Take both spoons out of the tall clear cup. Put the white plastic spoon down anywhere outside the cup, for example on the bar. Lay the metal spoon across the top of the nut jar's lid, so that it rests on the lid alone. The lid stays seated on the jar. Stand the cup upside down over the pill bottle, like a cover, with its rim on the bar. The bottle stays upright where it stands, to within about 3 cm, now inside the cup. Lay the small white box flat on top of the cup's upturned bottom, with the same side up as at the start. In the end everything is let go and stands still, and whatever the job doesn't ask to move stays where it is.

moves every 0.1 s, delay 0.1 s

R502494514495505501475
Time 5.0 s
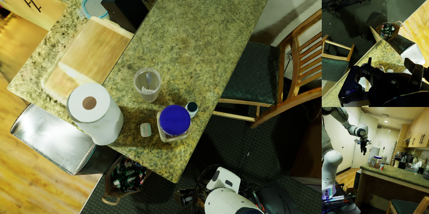C575 R525708238480597516404484475087e615628138

R503489527491511502475
R503487531489512502478
R503484538486514503488
R502483542484516503500
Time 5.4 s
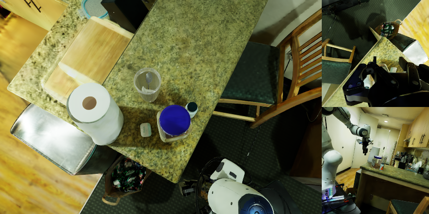C575 R527706244480597513403482483062e613627141

R500485536485514503500
R501485539484515503500
R501485541483516503500
R501485535485514502500
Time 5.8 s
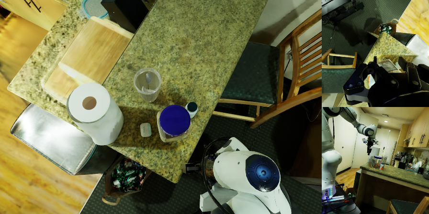C575 R530703255478597504403478500061e608625151

R502485539485515503500
R503485541484516503500
R503486536485514503500
R504487540484515503500
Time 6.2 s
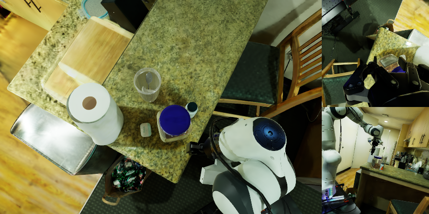C575 R532700265475597495404476517061e604624162

R503489543483517503500
R501490536485514503500
R501494540484515503500
R500497543483517503500
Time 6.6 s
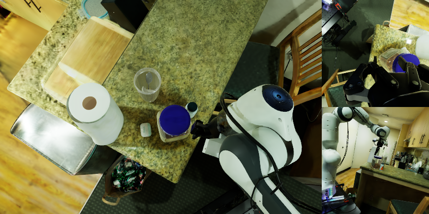C575 R535699276471595486409477534061e600626174

R499497535486514503500
R499501538485515503500
R498504540483517504500
R497502533486514503500
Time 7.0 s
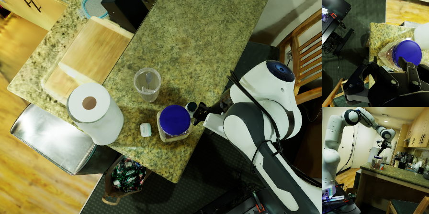C575 R536701286465591479416479550061e597629187

R498507536485514503500
R496510538484516503500
R496507532486513503500
R496511534486514503500
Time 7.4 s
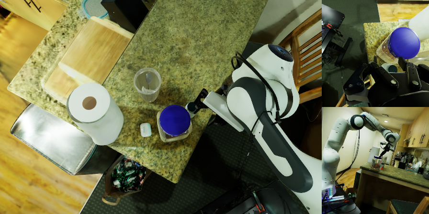C575 R537705295459587473425484565061e595634198

R495513533486513503500
R494512531487513503500
R495507523490510502500
R496505520491508502500
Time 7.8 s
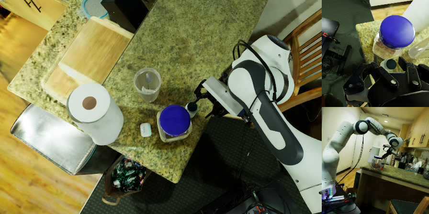C575 R536711304453583469435490575061e594640208

R496502517491508502500
R497500516492507502500
R498501515493507502500
R498500513493506502500
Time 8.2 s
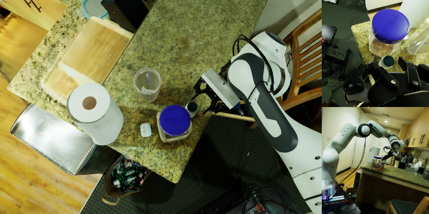C575 R536714308449580468440494580061e594645214

R498499511494505501500
R498499510494505501500
R498498510494504501500
R498498510494504502500
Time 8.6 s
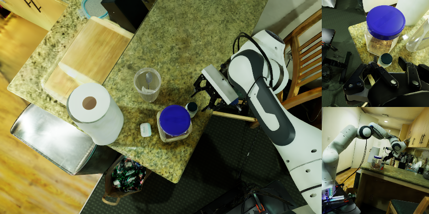C575 R535716311448579467444497583061e594648217

R499497508495503502500
R499495506496502501500
R499493503497502501500
R499492502498502501500
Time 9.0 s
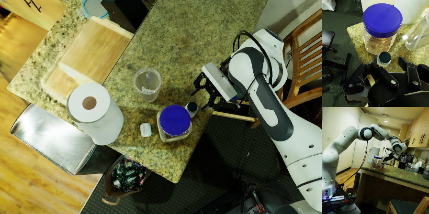C575 R535718313446577466446499584061e594650220

R499492501
R499492501
R500493500
R500496500
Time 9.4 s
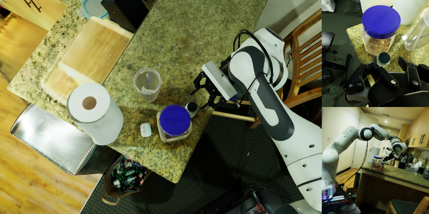C575 R535716313445577466446499584061e594650220

hold
hold
hold
hold
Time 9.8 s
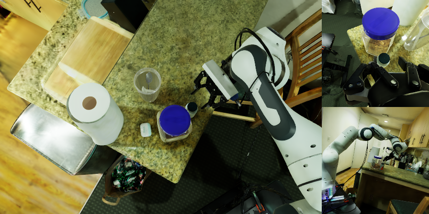C575 R535716313445576466447500585061e594650220

hold
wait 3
R498511498
R496520495
R495523495
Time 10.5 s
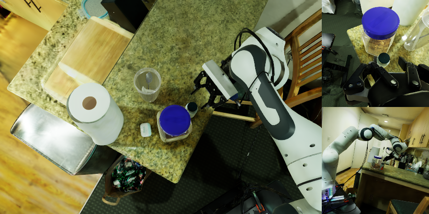C575 R535716313445576466447500585061e594651220

R493526494
R492525495
R493523496
R494518496503499501500
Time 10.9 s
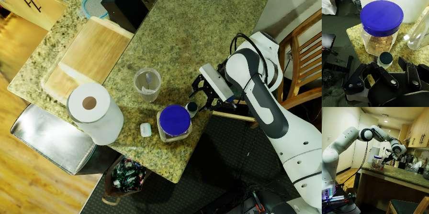C575 R534723312446576464447503585062e593652221

R495515497503499501500
R495514497503499501500
R495514497504499501500
R496512498504499501500
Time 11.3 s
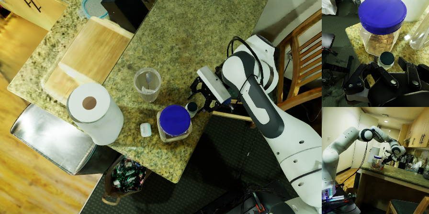C575 R533726311446576463447503585062e592652221

R495512497504499501500
R495512497504499501500
R496511498504499501500
R496510498503499501500
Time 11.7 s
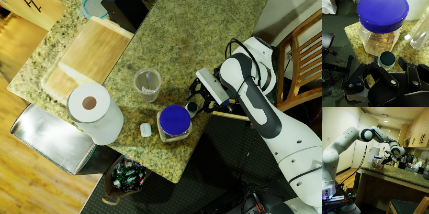C575 R532728311446576463447503585062e592652221

R497508498503499501491
R497507499504500501491
R497506499504500502493
R497505498504499502500
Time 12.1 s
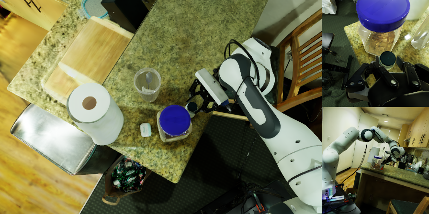C575 R532729311446576464447503585052e592652221

R498504496503499501500
R499501496
R500498496
R501496497
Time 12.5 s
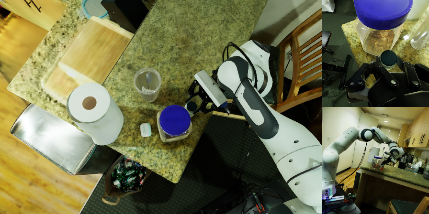C575 R531731311445576465447500584052e592652221

R502497498
R502499499
R501501500500500500460
R501502501499500500460
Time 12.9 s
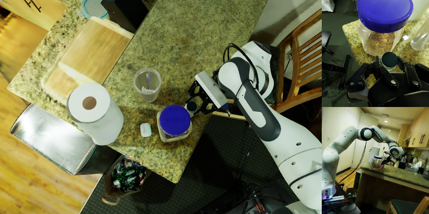C575 R531730310445576466447499585051e592650219

R501502501499500500460
R501502501499500500460
R501502501499500500460
R501502501499500500460
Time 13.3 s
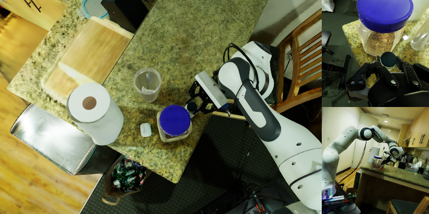C575 R531730310445576466447499585047e592650219

R501502501
R501502501
R501502501
R501502501
R501502501
R501502501
R500502501
R500502501
R500502501
R500502501
R500502501
R500502501
R504497503
R508492505
R510493507
R510494508
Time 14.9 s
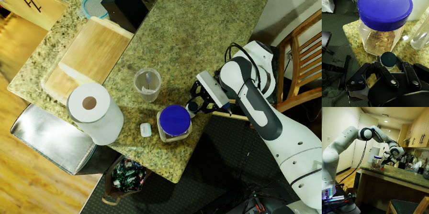C575 R532730311444576466447500585047e593651220

R509495507
R508496507
R505496505
R503496504
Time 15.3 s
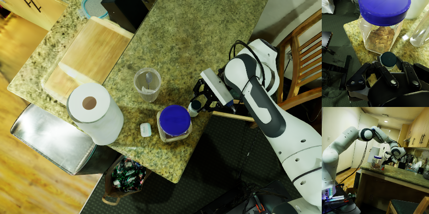C575 R535730312444575465448500585047e594651221

R502496503
R501496502
R501496502
R501496502
R501496502
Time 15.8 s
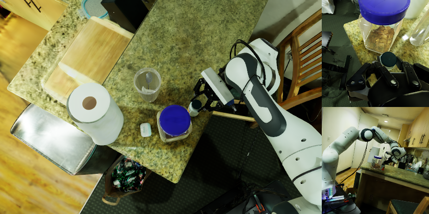C575 R536729312444575465448500585047e594652221

R501496501
R501496501
R501497500
R500498500
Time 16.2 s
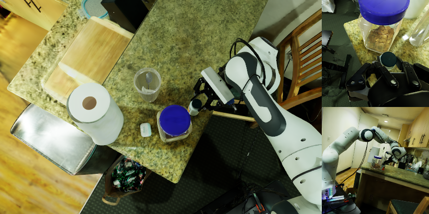C575 R536729313445576465447500585047e594652222

hold
hold
hold
R499503499
R500506499
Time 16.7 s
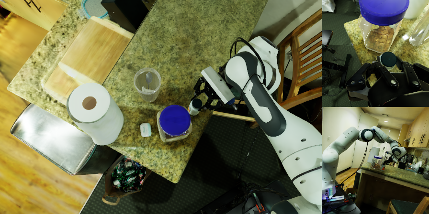C575 R536728313445576465447500585047e594652222

R500506499500500499515
R500505499500500500515
R500503500501500500515
R500502500501500500510
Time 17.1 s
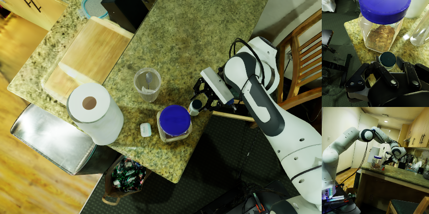C575 R536729313445576465446500584056e593653222

hold
hold
hold
hold
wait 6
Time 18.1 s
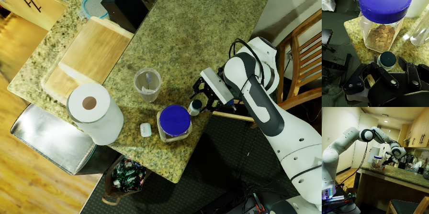C575 R536730313446576465446500584061e593653222

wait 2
R500498499
R500498499
R500498499
R500498499
R500498499
hold
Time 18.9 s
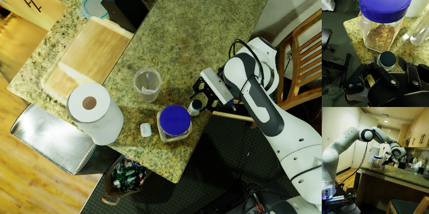C575 R536730313445576465446500584061e593652222

hold
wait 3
R501492501
R502484502
R508470505
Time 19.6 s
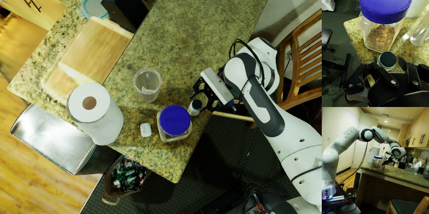C575 R536729313445576466446499584061e594652221

R513459509
R501463516496503503525
R486472523494505507525
R471483529492507510522
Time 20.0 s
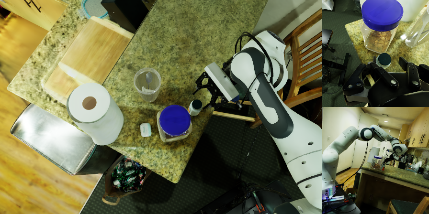C575 R537720315444577468447497585069e594651221

R471493525492505510513
R467501527491505511500
R464502529490506513500
R459501532490507515500
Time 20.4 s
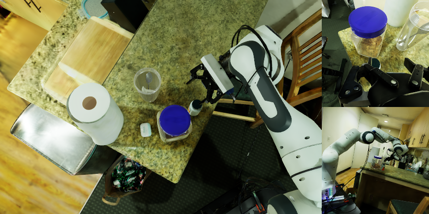C575 R530718321438572469452496588086e594657226

R470499526491506512500
R470502527492506512500
R468504528491507514500
R465505530491508515500
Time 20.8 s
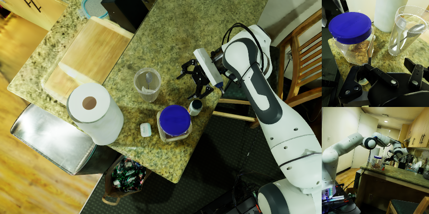C575 R520720327430564469457497590086e592668232

R466516528491510517500
R470524527491511518500
R477525522492510517500
R485522517492509515500
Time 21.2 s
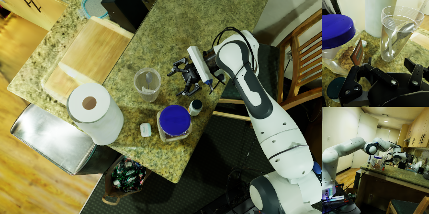C575 R510727333420553471464498593086e591678237

R491517513494507514500
R495512510495506512500
R498509507496505511500
R499507506497505510500
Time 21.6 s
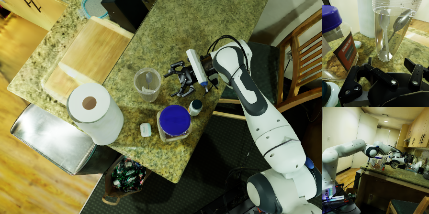C575 R506735335415545473470500595086e591683238

R499505505497504510500
R499503505497504509500
R499503505497504509500
R500503506498504508500
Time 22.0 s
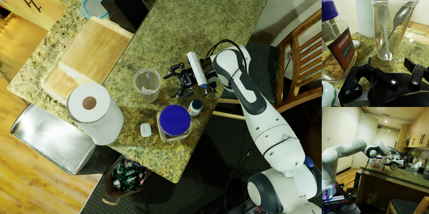C575 R505738335412541475472500596086e592683238

R500502506498504508500
R501499506498503508500
R501496506498503507500
R501495507498503507500
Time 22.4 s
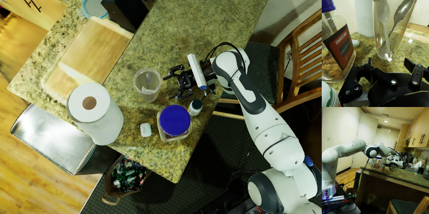C575 R505741335411539475473500596086e592683238

R501494507498502506500
R501494507499502506500
R501494507499502506500
R502495507499502505500
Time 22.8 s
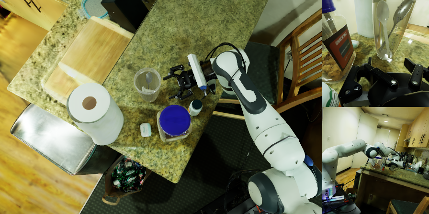C575 R505740335411538476474500597086e592684239

R502498505499501504500
R501499503
R499499502
R498499501
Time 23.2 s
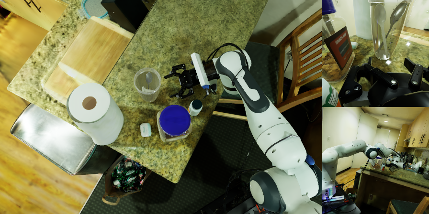C575 R506740336409534477476500597086e594685239

R498498500
hold
R500500498
R500500497
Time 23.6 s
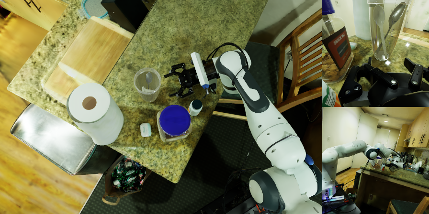C575 R505739337408533478476499597086e594686239

R500501497
R500501498
R500501498
hold
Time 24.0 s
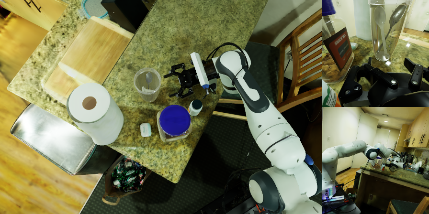C575 R505739336408533477475499597086e594686239

hold
hold
R502502500
R502501500
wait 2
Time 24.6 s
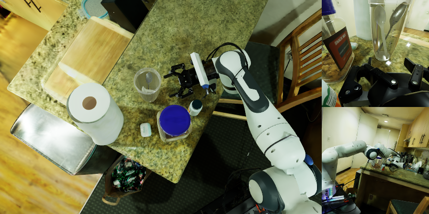C575 R505739336409533477475500597086e593686239

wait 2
R487506495500498501500
R474512491499497502500
R469515490499496503500
R465514491499497503500
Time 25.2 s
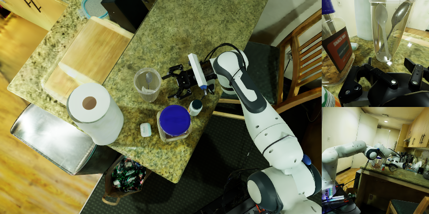C575 R502740335409533475473500596086e592687239

R468509493500498503500
R473504496
R482499501
R485498503
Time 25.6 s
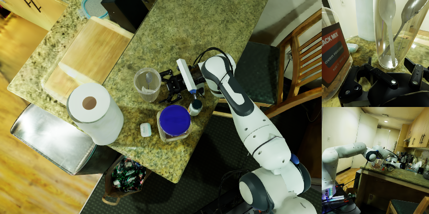C575 R492744330410532470469501595086e588692239

R487498505500502502500
R486499505e496511501
R485500504
R486502504
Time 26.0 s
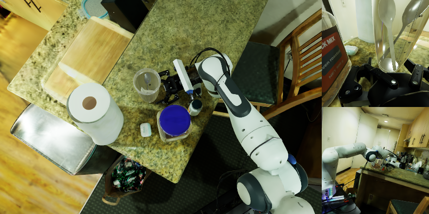C575 R489743329410532470468501595086e586693239

R487502504
R487502505
R489502505
R491502506
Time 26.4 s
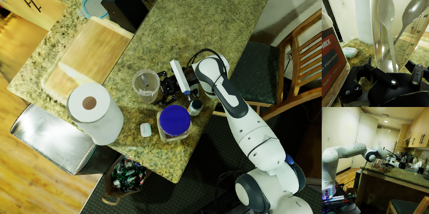C575 R487743328410531469468501595086e585693239

R494502507
R496501508
R496501508
R496501508
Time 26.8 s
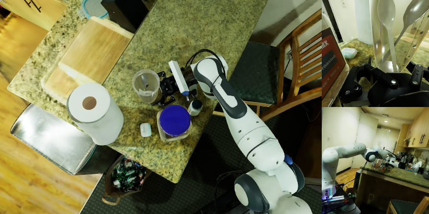C575 R485744328410532469468501595086e584694239

R497501506
R500501504
R502500502
R503500501e501505501
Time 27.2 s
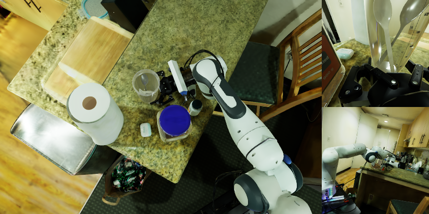C575 R484744330409531472470500595086e584695239

R502499500e500504501
R501500499500499500460e499504500
R499500498500499500460e499504500
R499500498500499500460
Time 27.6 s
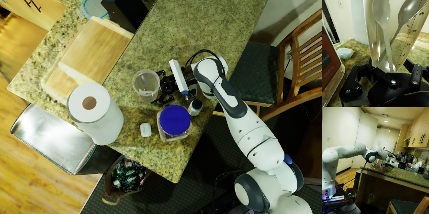C575 R485744331409531472471500596079e585695239

R499500498500499500460
R499500498500499500460
R499500498500499500460
R500500498
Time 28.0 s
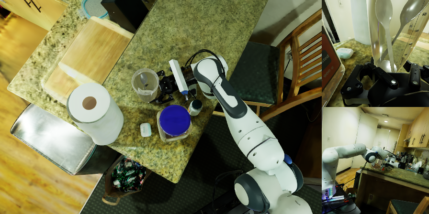C575 R485744330409531472471500596075e585695239

R500500498
R500500498
hold
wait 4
R500500500500500500514
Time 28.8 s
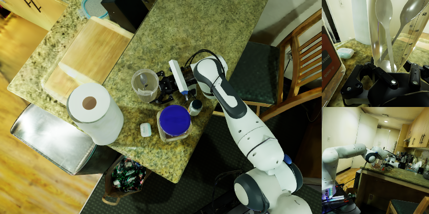C575 R485744330409531471470500595075e585695239

R500500500500500500512
R500500500500500500512
R500500500500500500507
hold
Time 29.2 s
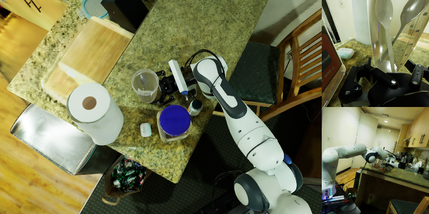C575 R485744330409531471470500595087e585695239

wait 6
R498500500500499500500
R495500499
R493500499500498500500
R492501498e493518500
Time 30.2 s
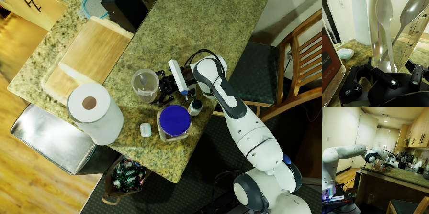C575 R484743330409530471469500595087e584696239

R492501498
R494501499
R497500500e497512500
Re498510500
